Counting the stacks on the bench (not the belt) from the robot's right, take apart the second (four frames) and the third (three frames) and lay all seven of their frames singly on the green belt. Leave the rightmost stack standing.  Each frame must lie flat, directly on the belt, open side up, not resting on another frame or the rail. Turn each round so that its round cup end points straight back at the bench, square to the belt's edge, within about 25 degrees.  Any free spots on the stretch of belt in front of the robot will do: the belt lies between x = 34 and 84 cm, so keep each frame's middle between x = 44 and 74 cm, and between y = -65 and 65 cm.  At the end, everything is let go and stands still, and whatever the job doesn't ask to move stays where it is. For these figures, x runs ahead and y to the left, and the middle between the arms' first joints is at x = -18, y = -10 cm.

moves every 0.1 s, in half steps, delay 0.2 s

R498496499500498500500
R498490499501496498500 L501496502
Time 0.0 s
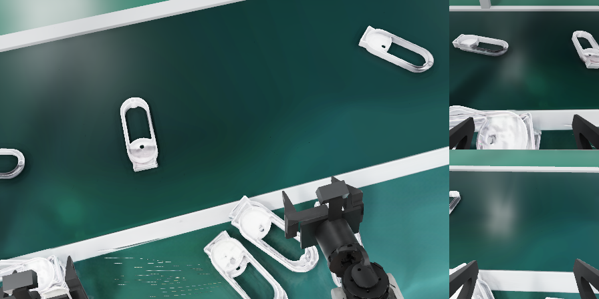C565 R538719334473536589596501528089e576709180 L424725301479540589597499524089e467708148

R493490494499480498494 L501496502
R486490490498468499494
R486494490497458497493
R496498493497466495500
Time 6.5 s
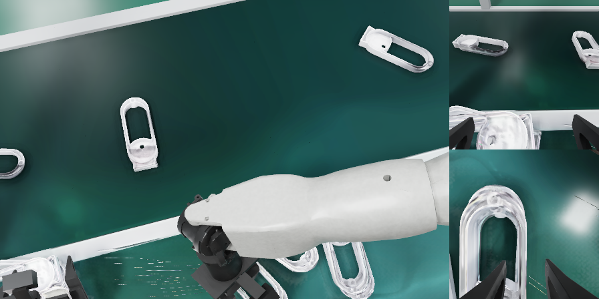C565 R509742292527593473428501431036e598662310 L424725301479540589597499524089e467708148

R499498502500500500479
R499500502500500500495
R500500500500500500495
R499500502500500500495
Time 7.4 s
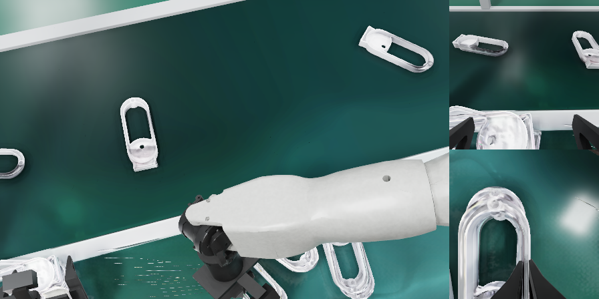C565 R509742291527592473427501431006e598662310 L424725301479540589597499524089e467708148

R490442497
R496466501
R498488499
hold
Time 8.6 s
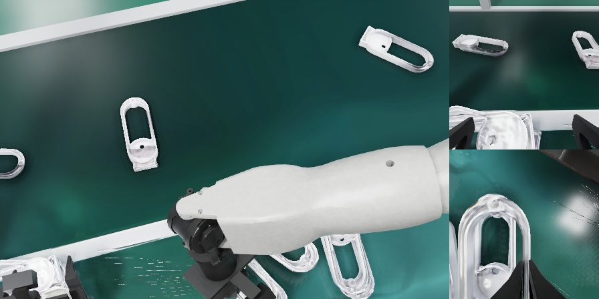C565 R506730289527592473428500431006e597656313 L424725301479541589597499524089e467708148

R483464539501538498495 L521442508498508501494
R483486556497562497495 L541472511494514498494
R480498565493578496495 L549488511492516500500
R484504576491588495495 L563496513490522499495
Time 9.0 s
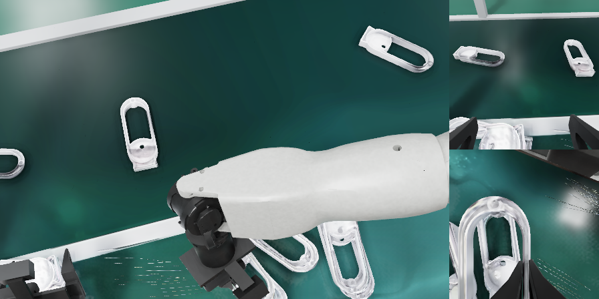C565 R503723293522592466415500447006e599653314 L427713301482542589598500520082e465709150

R485504581488592497495 L567496514488524499500
R489502580489594501495 L566494516487528501494
R497504582491594502495 L566494516489530501500
R507506583494594500495 L564496515489532503495
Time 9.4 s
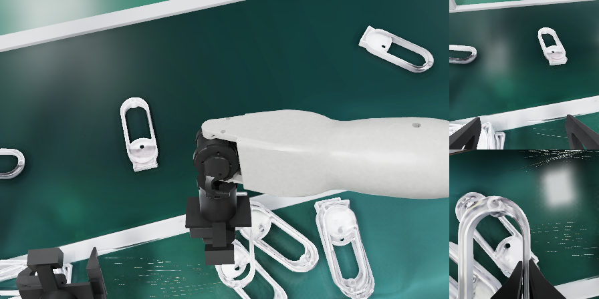C565 R498722307497589454400500506006e604654311 L440714304496550586600499505076e459710152

R511506584494594500495e558522455 L564496515488534505500
R521506584496592501495e559526450 L566496516488538505495
R525510583495594503495 L562496517490540506500
R540514583496592501495 L560498516490544508494e363490571
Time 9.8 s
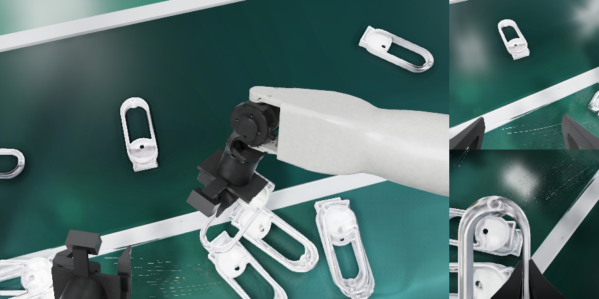C565 R497721325466587463426499567006e615656304 L455713306516557581598499481069e446711158

R546512583496592499495 L560500516490548508500e314466593
R551508586499592498495 L566500516487560511495e289444622
R556506585499590496495 L572502517486570513500e292432649
R565518584496590493495 L578502519485584517495e296416681
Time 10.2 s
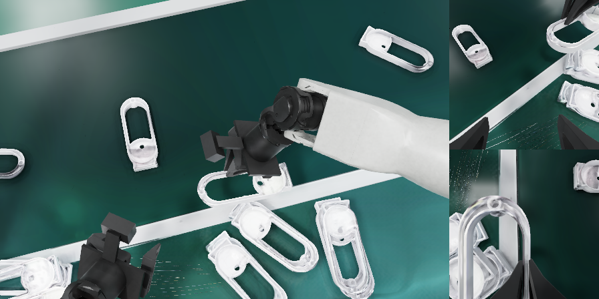C565 R504722344449586493485500599006e624660295 L468712308535561571590498456062e426710169

R569526583493592494495 L586504519485596519500e307400711
R577544591491598494495e496526482 L597504518484612523495e319384743
R584556603492606492495 L605506518485626525500e335368775
R601572624490616489495 L609508519485644531495e355352809
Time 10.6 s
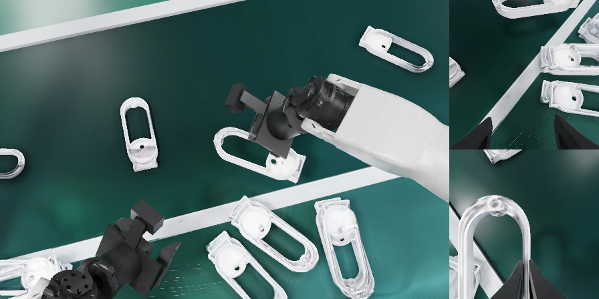C565 R514723361455587520540499592006e627666288 L478712310549565558576500436056e408705184

R615590636489628489495e441564495 L615510518486662536500e380340839
R612614621486620490495e434564501 L619514519489680542494e412328868
R606634601482612491495e429562504 L618516517490692547500e444324878
R582614563483582493495e446540508 L600518514491686547500e461328862
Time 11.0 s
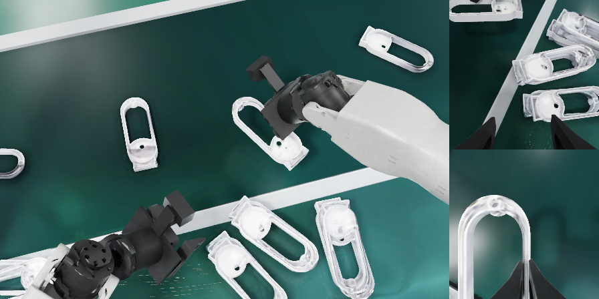C565 R524728377469588537576499565006e624670287 L490711312562565544558500418049e400701199

R551596534487552494495e460524510 L599526516496698553500e493328873
R515566514494520498495 L599532516499712558500e530326883
R492532508 L591540516500710560494e552330870
R491516512 L583550516504708561494e572336857
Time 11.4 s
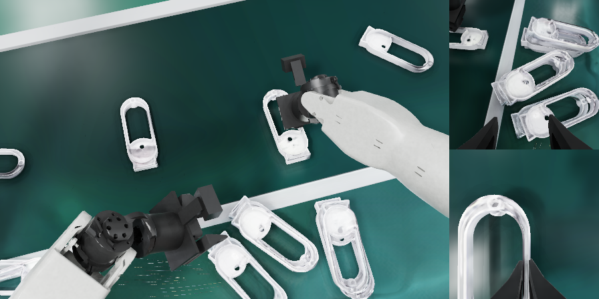C565 R538749386491592538596499527006e616677288 L500710314570566528535502406046e396696215

R496510507e499488512 L566552516505696559493e577344829
R498508506e502482515 L550552515505682559500e579354801
R500496508502500501517 L531550517505662557500e576366767
R505490512502502501517 L514546516506642553500e572380733
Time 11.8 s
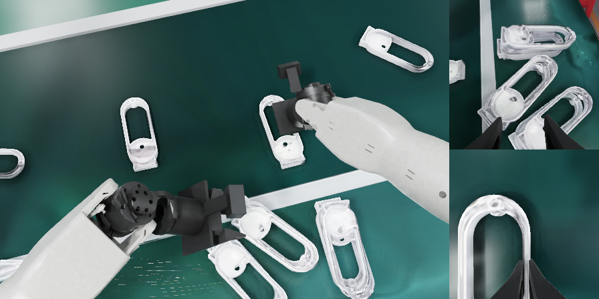C565 R536753386490592538596500526006e614677289 L509711314573568507506504400037e396690231

R504494507502502499515 L499540518507622550500e566392696
R503496505 L486530521507598545500e555408658
R501496504 L479522523507574537500e542424621
R501496504 L479510525505550528500e531444585
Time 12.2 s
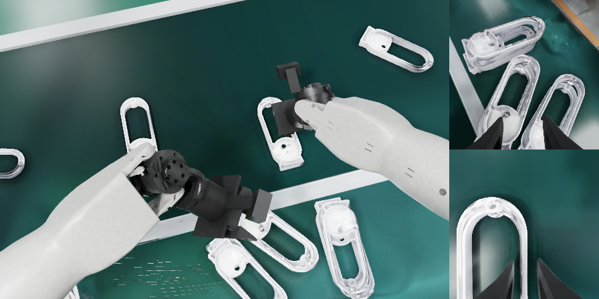C565 R536753387490592539596500526022e614676290 L515715313564575481466505406036e400682249

R499496502 L486500521504526516500e518466548
R499498502 L498494514503506503500
hold
L499506496
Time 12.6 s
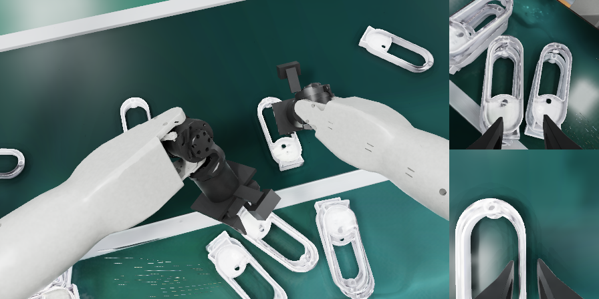C565 R536753387490592539597499526022e614676290 L512717316545583468442500419036e405674263

L501504496
hold
hold
hold
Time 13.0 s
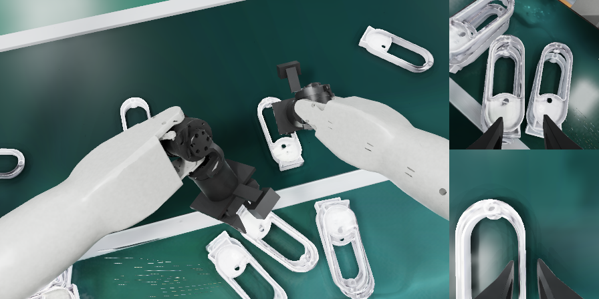C565 R536753387490591539597499526022e615676290 L512717316545583468442500419036e405674263

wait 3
R500488500 L523522485
R502478501 L544542468
R503442497505500503500 L560570452
R503410495509500505500 L573580445
R510396486517500505514e561454489 L554574463
R515400481524500504514e567452483 L530562481
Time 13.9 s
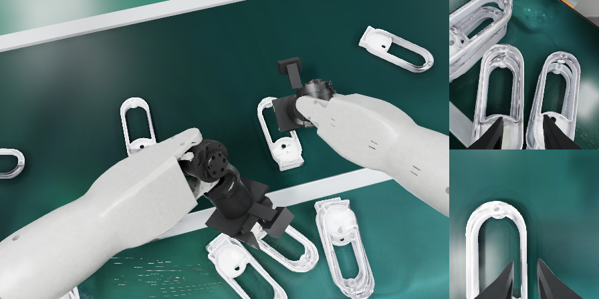C565 R536746387489591541597500526022e617674290 L519726310545583468442501419036e409678261

R514430479520498503509 L509542496
R513462483512500501500 L500524508
R509490490 L500508506502498501464
R502504492 L501502504501498502464
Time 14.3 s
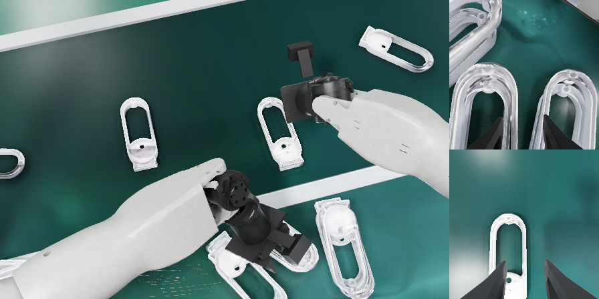C565 R537727385486583553597500526035e627667288 L525738305545583466441499419036e414684259

R501504496 L499500504499500502479
R501504496 L499500504500500500495
R501504496 L503498503500500500495
R499504498 L499498502500500500495
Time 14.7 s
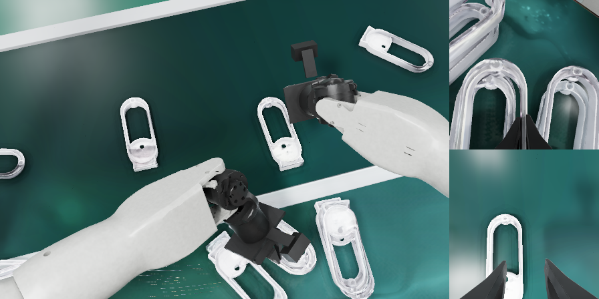C565 R538727384486583554597499525035e628666287 L525738306545583467442500418005e414684259

L498492499
L493486494
L490466489
L489448489
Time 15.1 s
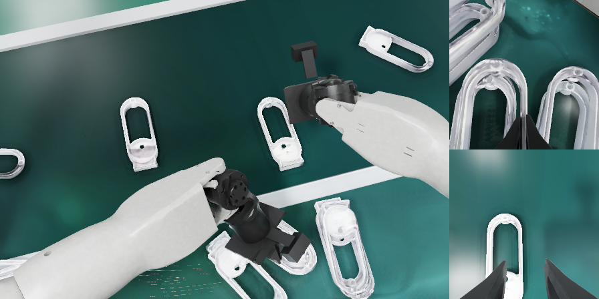C565 R538727384486583554597499525035e628666287 L525738305545583467442500419005e413684259

L489438493
Re505488505 L492440500
Re505488505 L496466501
R501494502 L498488499
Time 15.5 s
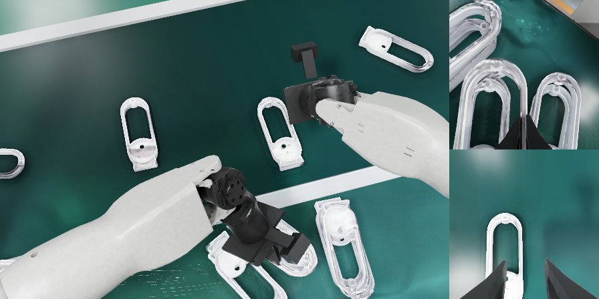C565 R538728384487583554597499525036e629666287 L524729303546583468442500418005e410682259

R504488507
R503496503
R499504498
R497504495
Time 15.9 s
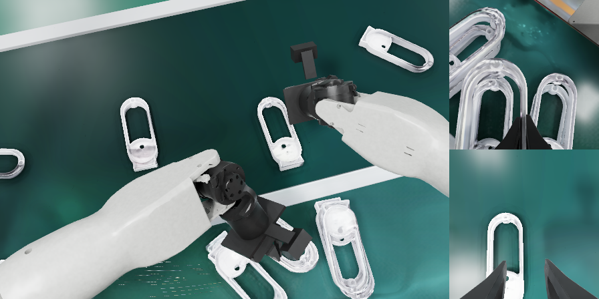C565 R538727384486583554597500525036e629665287 L524726304546583468442501418005e409680260

hold
hold
hold
hold
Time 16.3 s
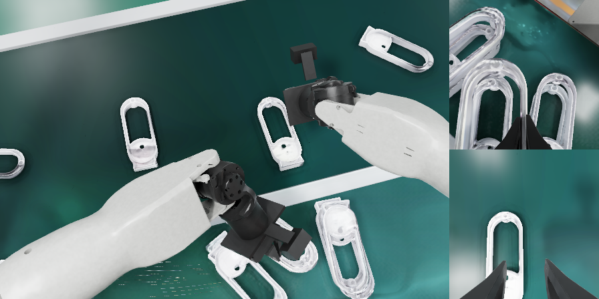C565 R538728383487583554597499525036e629665287 L524726304546583468442501418005e409680260

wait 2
R501484498499496502500 L497480503500498500495
R501466496501494502500 L495460505499496498495
R501466488504480501500 L481460518496482491495
R503474480506468500500 L468468535495468486495
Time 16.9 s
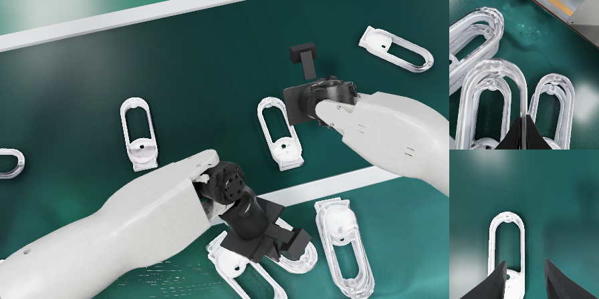C565 R537726383485583554596500527036e630664287 L523725303546583467443499418005e408680259

R507486467508450500500 L444492547491450481495
R507498450510436503500 L431508548488440476495
R508502438509424505500 L427518542488440474495
R512500462506450502500 L449520521494462484495
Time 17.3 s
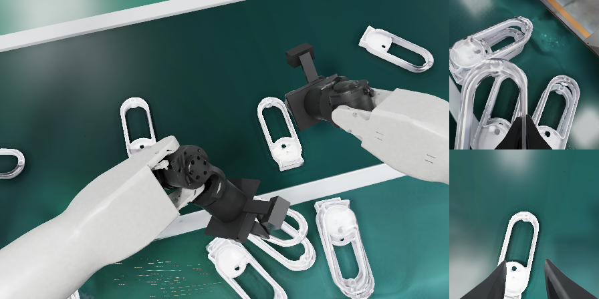C565 R535721378467580551585501553036e636658285 L517716312563575479466502406005e402682252

R507494458507438504500e531460484 L455514521496464484495
R502490476505458503500 L476498520499472487495
R501492471505454505500 L457498530500462485495
R502496476503464503500 L459508522500470492495
